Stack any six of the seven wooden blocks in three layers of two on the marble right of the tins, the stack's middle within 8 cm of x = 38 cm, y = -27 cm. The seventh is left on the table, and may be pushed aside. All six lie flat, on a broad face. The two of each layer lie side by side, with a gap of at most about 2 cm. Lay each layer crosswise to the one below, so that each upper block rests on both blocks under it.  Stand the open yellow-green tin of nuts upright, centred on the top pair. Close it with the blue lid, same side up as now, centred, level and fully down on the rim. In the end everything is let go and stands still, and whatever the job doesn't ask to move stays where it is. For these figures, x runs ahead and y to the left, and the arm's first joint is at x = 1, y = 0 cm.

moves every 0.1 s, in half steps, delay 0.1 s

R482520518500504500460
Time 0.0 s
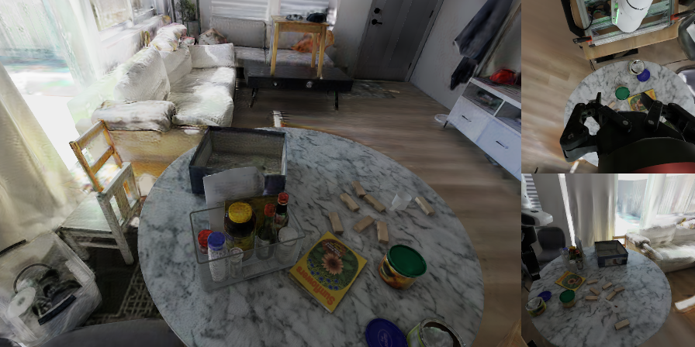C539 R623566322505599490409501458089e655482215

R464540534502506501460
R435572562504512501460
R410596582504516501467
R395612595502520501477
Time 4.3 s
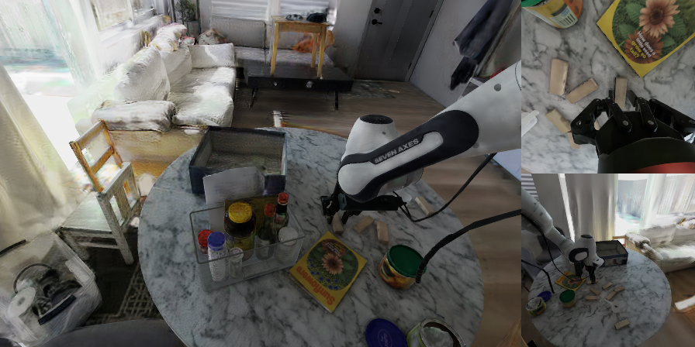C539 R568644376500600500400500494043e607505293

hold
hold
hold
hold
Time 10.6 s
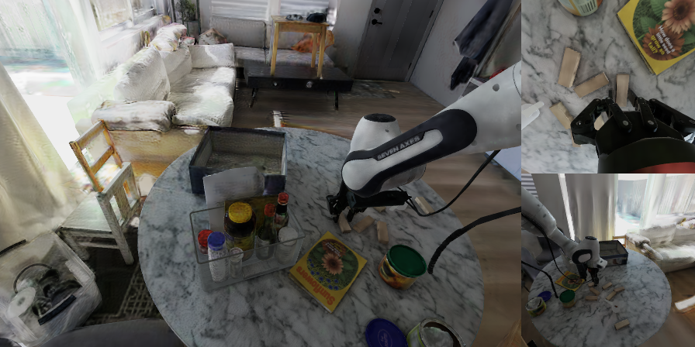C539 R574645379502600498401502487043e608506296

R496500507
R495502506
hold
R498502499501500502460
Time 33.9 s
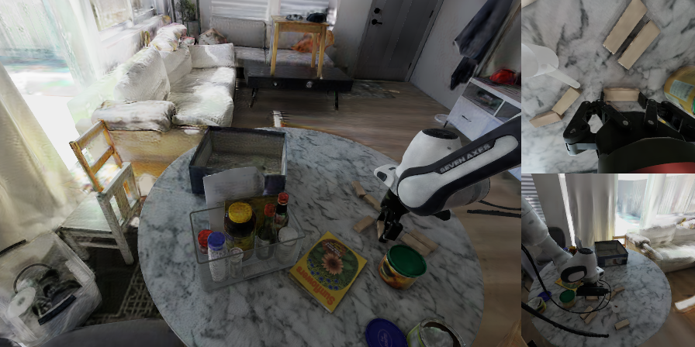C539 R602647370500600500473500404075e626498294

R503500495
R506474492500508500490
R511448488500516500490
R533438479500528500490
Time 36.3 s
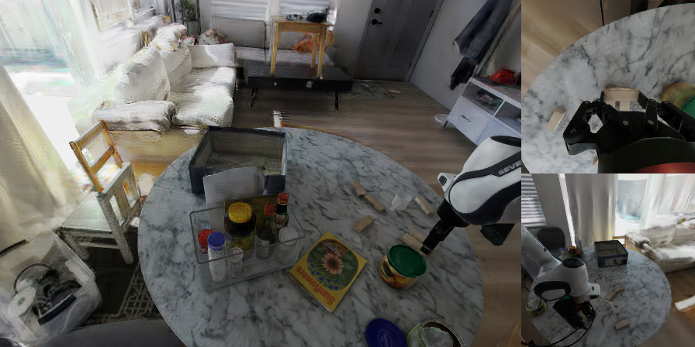C539 R631642356502600499421501438075e633489283

R494498514503504503490
R494498514501504504490
R493498512
R495498512
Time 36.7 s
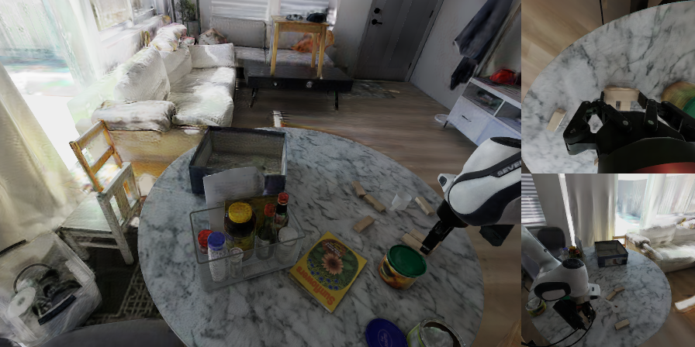C539 R631643356501600499421501439075e633489284

R495498512
R495500510
R495500506
hold
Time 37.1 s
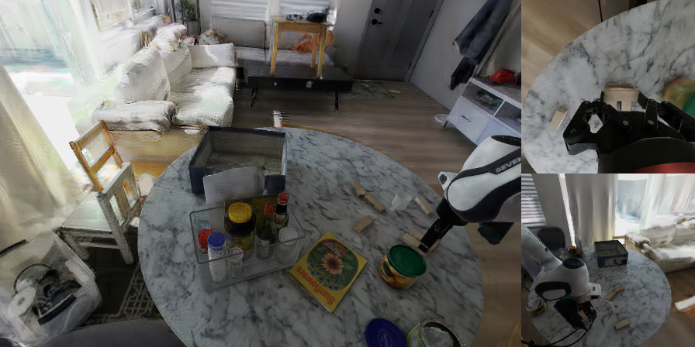C539 R630642357500600500419500441075e633489284

hold
hold
hold
hold
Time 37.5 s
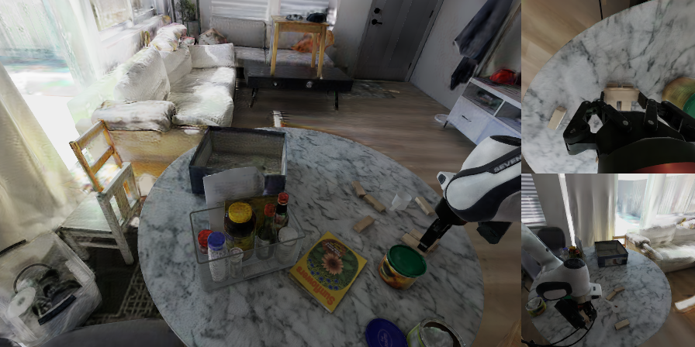C539 R630643358500600500420500440075e633489284

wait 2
R498502501
R497506503
R497506503500500500514
R497506503500500500514
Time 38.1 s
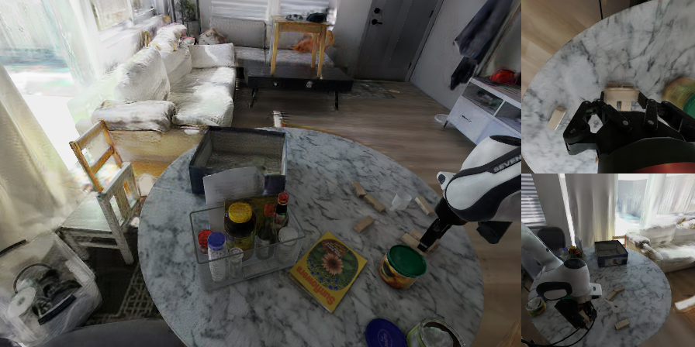C539 R630643358500600500420500440075e633489284

R499504502500500500514
R499502502500500500509
hold
hold
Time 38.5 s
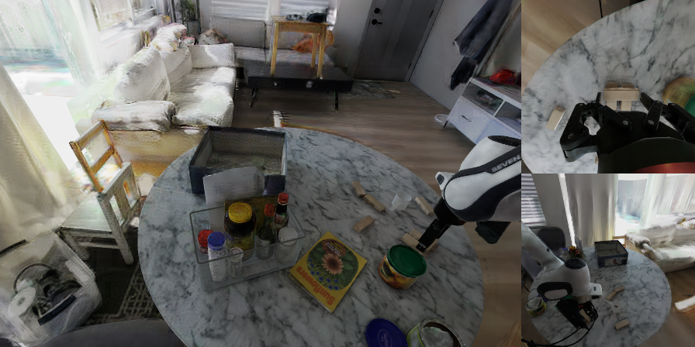C539 R629643358500600500420500440089e633490285

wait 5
R492472502
R485444507
R437442528
R392446543
R354466557
R335488563
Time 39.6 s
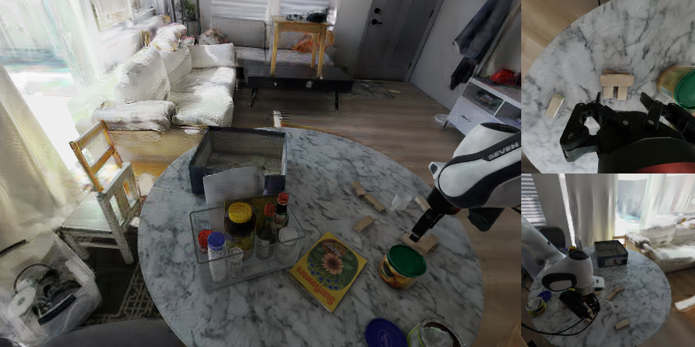C539 R621637363499600500421499439089e631489283

R348510563
R367528564
R406542554500502494500
R436546545500502494500
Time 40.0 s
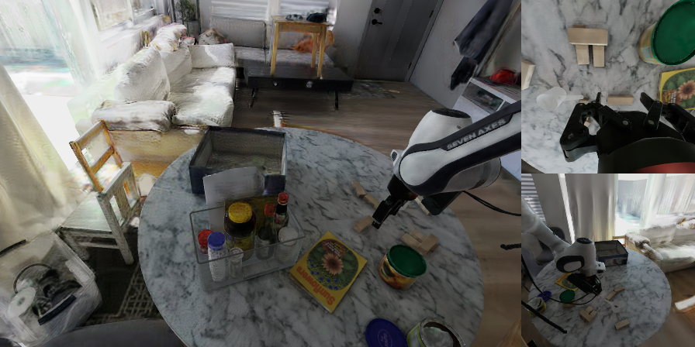C539 R597636371497600500421498438089e624493287

R468544531500502494500
R487538521500502494500
R498524513500502494500
R501512510502502493500
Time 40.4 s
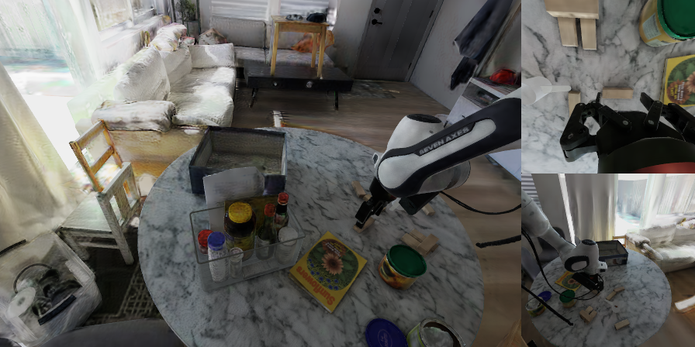C539 R590642374497600499421497438089e620498293

R502504508502502493500
R502500506502502493500
R503500503502502493500
R502500501502502493500
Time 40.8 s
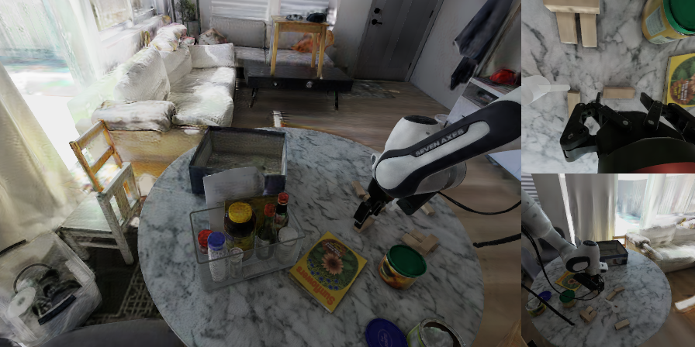C539 R590643375498600499421498438089e620499294

hold
hold
hold
R504500501
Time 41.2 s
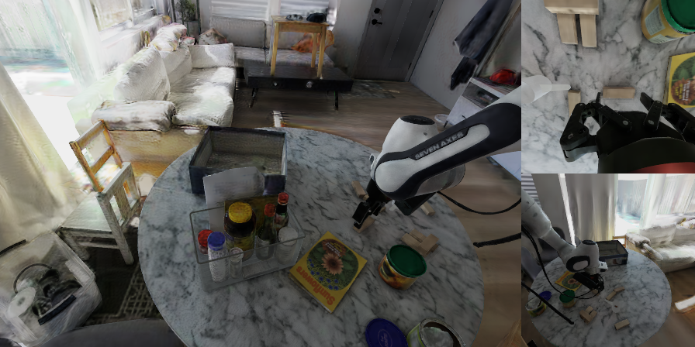C539 R590643375500600500421500439089e619499294

hold
hold
hold
hold
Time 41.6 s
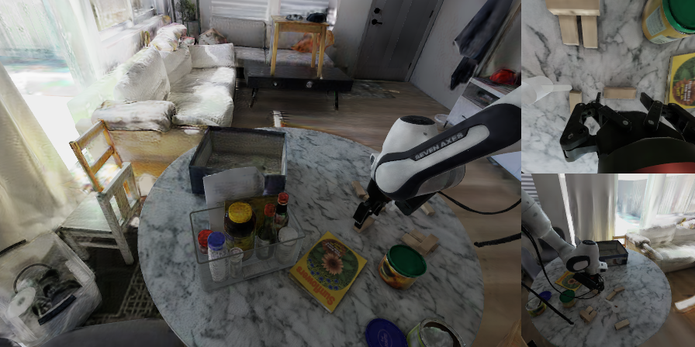C539 R591643376500600500421500439089e619500294

hold
R495510504
R494520508501502502500
R494526506
R495532504
R495524504
R495516506
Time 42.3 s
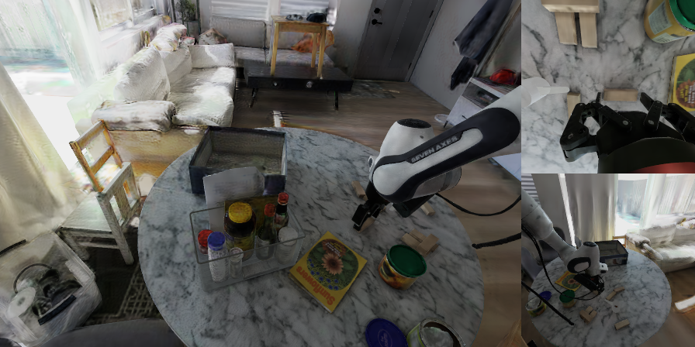C539 R591646375501600499421500439089e618501295

R494506508
R494502508
R494500508
R494502506
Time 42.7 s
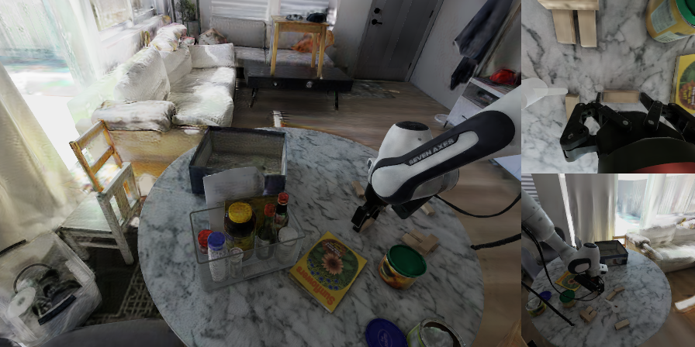C539 R591647376501600499421500439089e618502296

R495502504
R496502501
R498502499501502502460
R497500497499502502460
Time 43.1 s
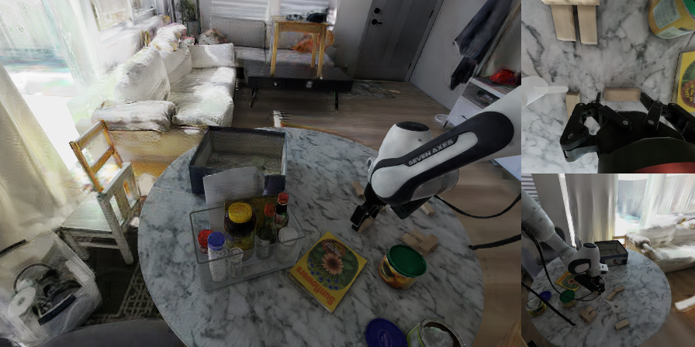C539 R590647377501600500420501440088e618502296

R499500496499500502460
R499500496498500501460
R499500496498500501460
R501500496498500501460
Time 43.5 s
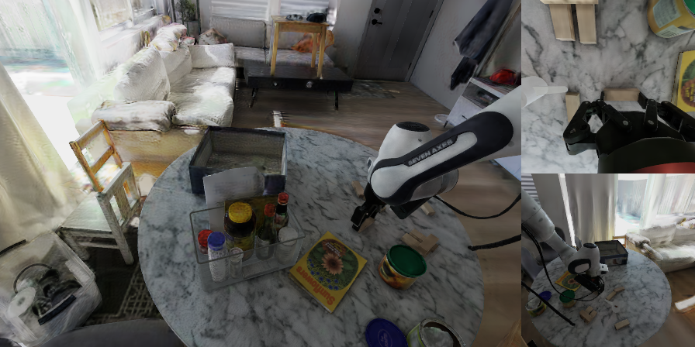C539 R590647377500600500420500440075e618502296

R501500496498500501460
R501500496
R501500496
R501500496
R501500496
R508470491
R515442487
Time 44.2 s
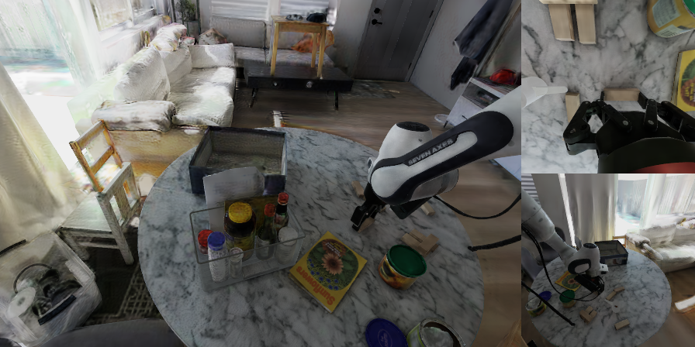C539 R590647377500600500420500440075e618502296

R544434478
R571432472
R592440466
R603452460
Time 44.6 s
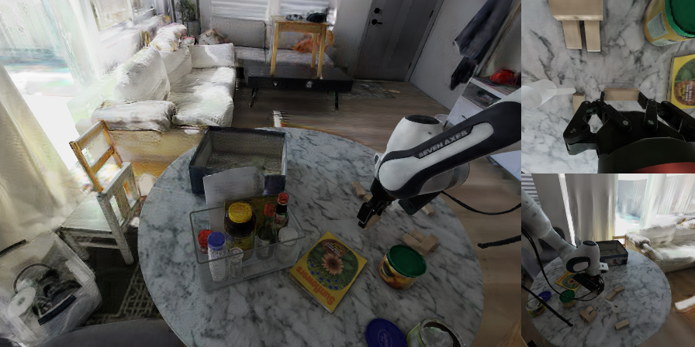C539 R594642375500600499419499441075e621498293

R604462458
R602466458
R574472469
R570478475
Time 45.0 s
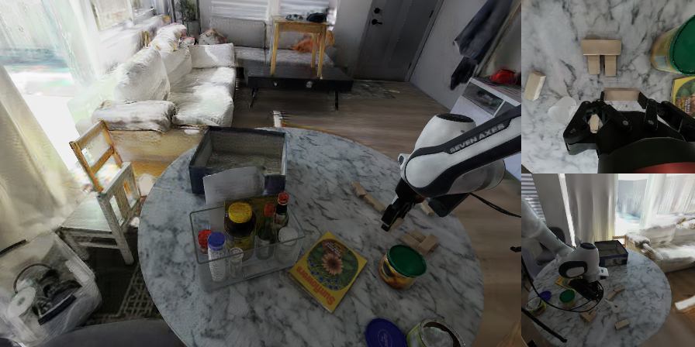C539 R609639370500600497419498441075e627493289

R564482478506498500490
R567486480506498500490
R564486483506498500490
R553486488506498500490
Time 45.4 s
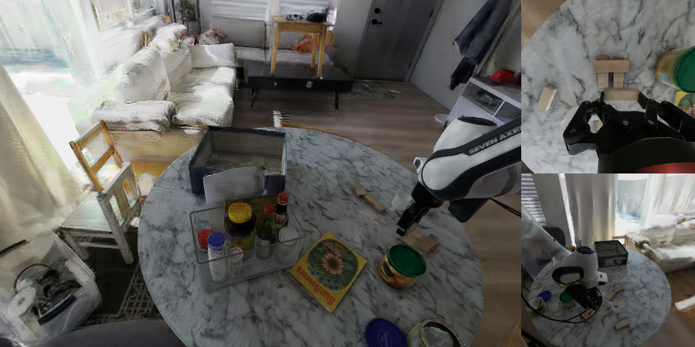C539 R618639366500600497419498441075e630491286

R536494493506498500490
R522500497506498500490
R515504502506498500490
R512508505506498500490
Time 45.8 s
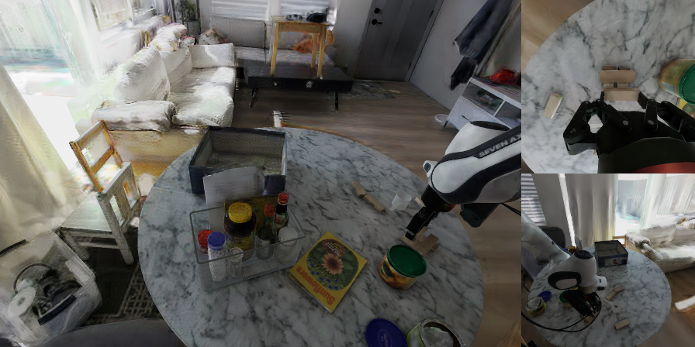C539 R623639364499600497420498441075e632490286

R512510507506498498490
R513514509506498498490
R514516510
R512514511
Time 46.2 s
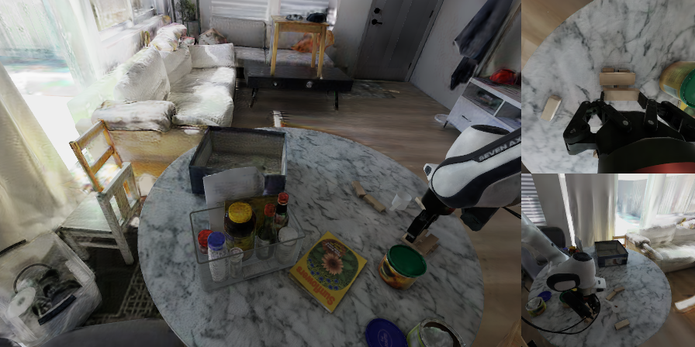C539 R623641363499600498420498441075e632491286

R512508513
R510502514
R510498514
R511496515
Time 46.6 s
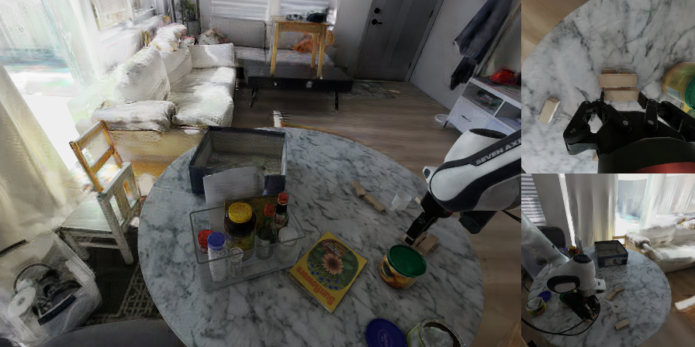C539 R623643363499600498420498441075e631492287

R510496514
R510498512
R507498508
R503500503
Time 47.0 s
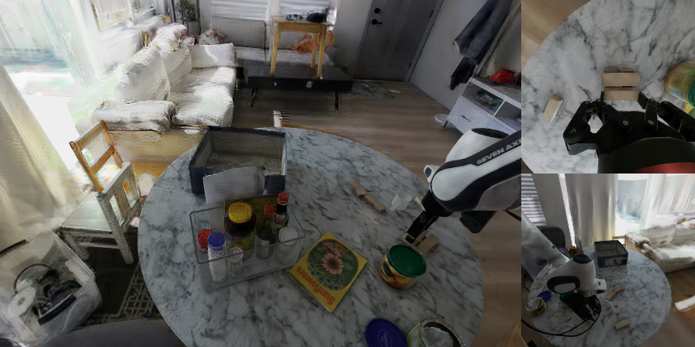C539 R624643364500600500420499440075e632492287

hold
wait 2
R496504501
R495508504
R495508504500498500514
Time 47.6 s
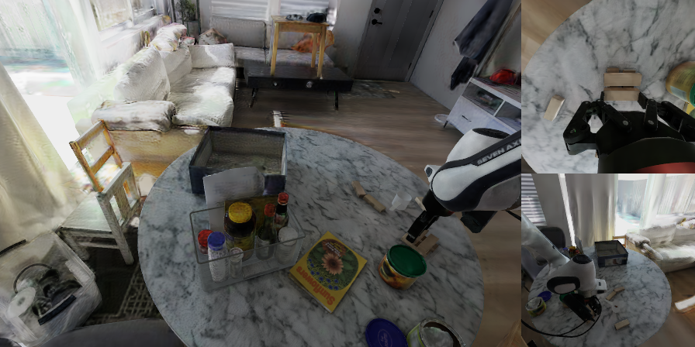C539 R625643365500600500420500440075e632492288

R495506504500498500514
R495504504500498500514
R495500506500500500509
R495500506
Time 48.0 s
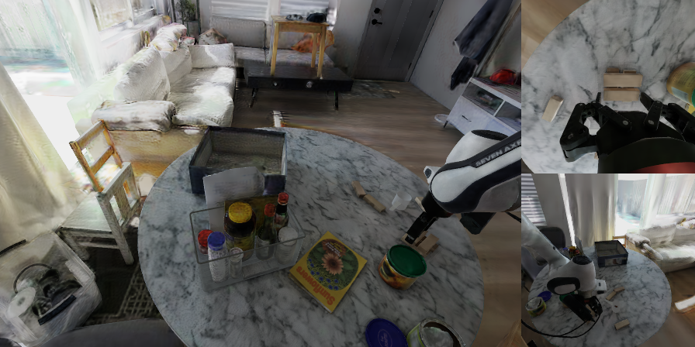C539 R625644364500600500420500439089e631492288

R495500504
R497500503
hold
hold
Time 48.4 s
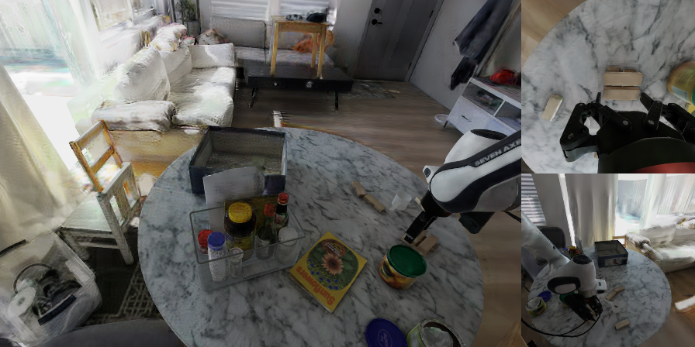C539 R624643365500600500421500439088e631492288

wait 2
R497472505
R495442510
R475424549498506501500
R456410582498510499500
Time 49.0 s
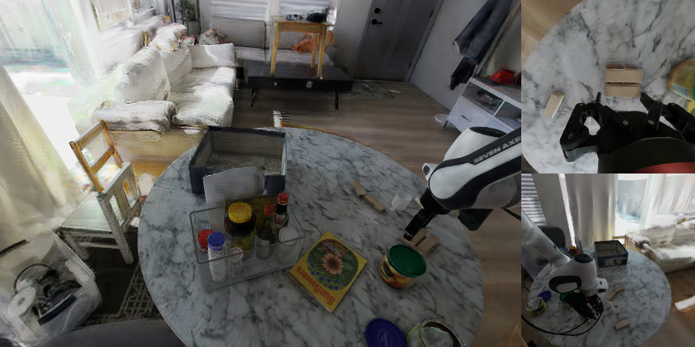C539 R623641367499600501421500439088e631492288

R439414615498512499460
R432428634498512499460
R433450644497512497460
R436470653497512497467
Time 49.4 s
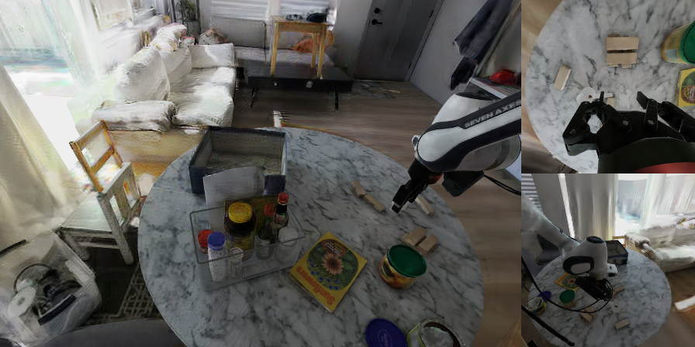C539 R614628383498600501418499443071e629493289

R454526623497512497477
R473574590496510495487
R490596551494508495500
R502594527494506495500
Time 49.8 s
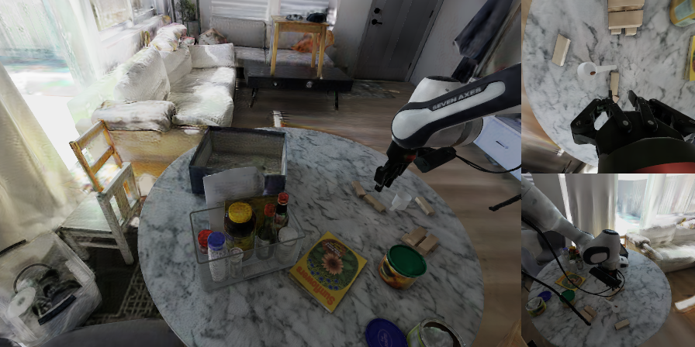C539 R606629399498600501415499447043e625501298

R503568518
R505542515
R504518513
R504504511
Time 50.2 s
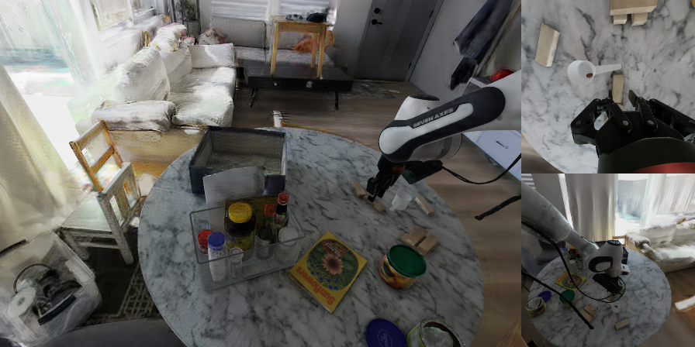C539 R606640400500600498415499447043e624509304

R505498509
R504498507
R506498505
R505500503
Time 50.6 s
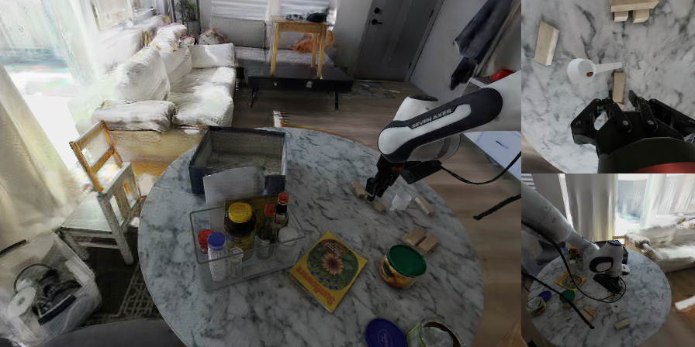C539 R606640401499600499415499448043e624510304

R505500503
hold
hold
hold
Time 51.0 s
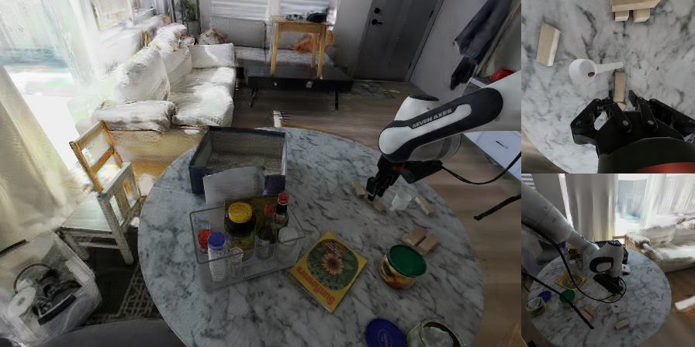C539 R606640402500600499414499449043e623510305

hold
R499514502
R496526507
R497534505
R499536502
R499524502
R499512502
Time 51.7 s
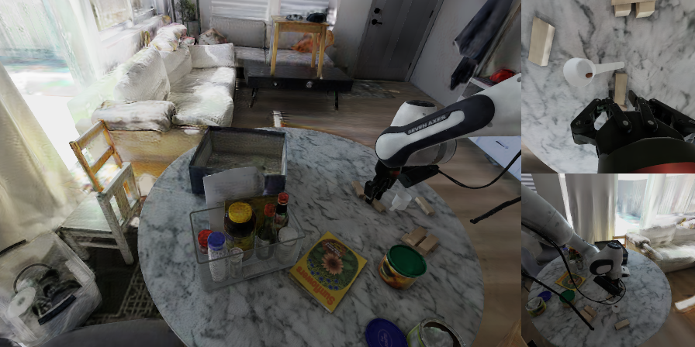C539 R606645402500600499414500449043e623512306

R499502504
R499498504
hold
hold
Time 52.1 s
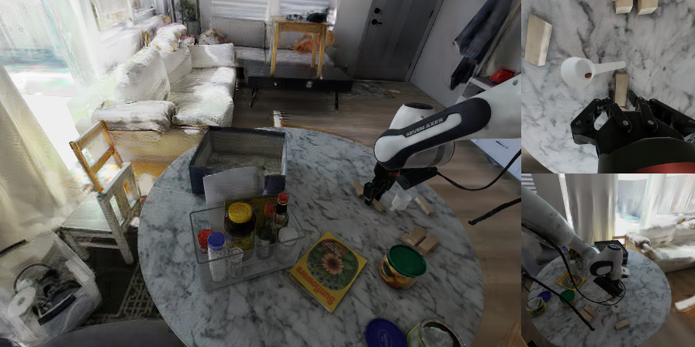C539 R606646402500600500414500449043e623513306

hold
hold
R501500498500500500460
R499500498500500500460
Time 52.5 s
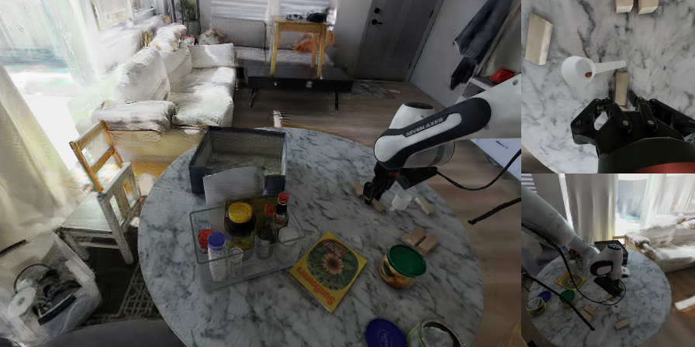C539 R606645402500600500414500449042e623513306

R499500498500500500460
R499500498501500502469
R499500498501500502476
R499500498501500502476
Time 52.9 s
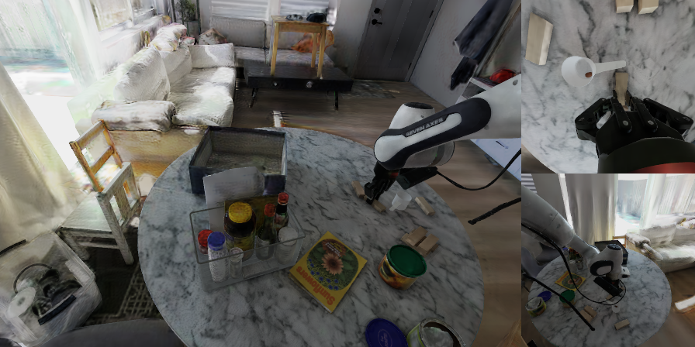C539 R606645402500600500414500449024e623513306

R499500498501500502476
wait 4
R501470496
R502440493
R501398491
R502362485498498501490
R514356450496496499490
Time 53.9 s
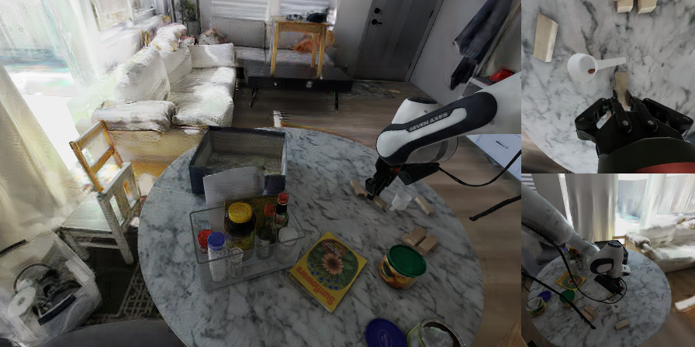C539 R605640404499600502414500449024e624510304

R527366418496492499490
R540408392495492497490
R548444377495490497490
R548470377495490497490
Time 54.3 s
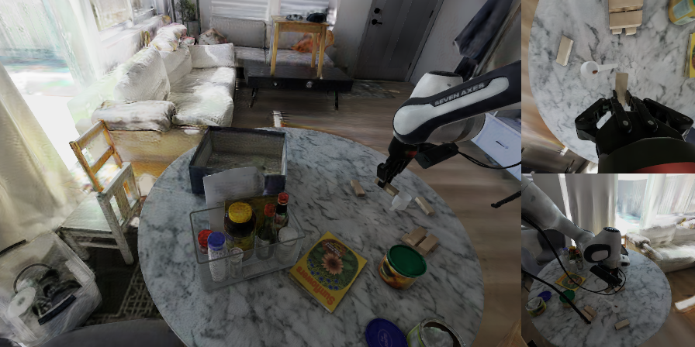C539 R607623398499600502415500448024e626499295

R547482381498490499490
R547486385499490498490
R546486390499490498490
R546488392501490498490
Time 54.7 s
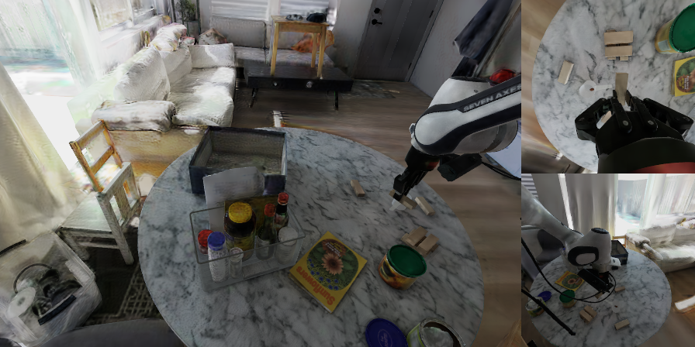C539 R613622382499600499416499445024e629491286

R545490394502492499490
R544494399502492499490
R540514412502492499490
R533526429502492499490
